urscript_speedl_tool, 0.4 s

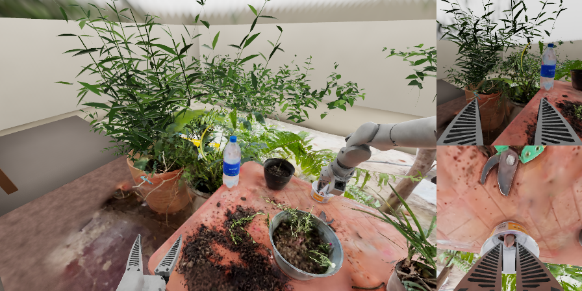R 504 637 594, 12 94 32, -91 -2 42, 25. L -184 548 309, 0 14 99, 100 0 0, 119. Base. Camera 685, 0 54 84, 100 0 0

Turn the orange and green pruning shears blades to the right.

speedl(in_tool([-0.006, -0.006, -0.001, 0.02, -0.01, 0.01]), a=5) # right
rq_move(185) # right
speedl(in_tool([0.000, 0.000, 0.000, 0.00, 0.00, 0.00]), a=5) # left
rq_move(2) # left
set_base([0.000, 0.000, 0.000])
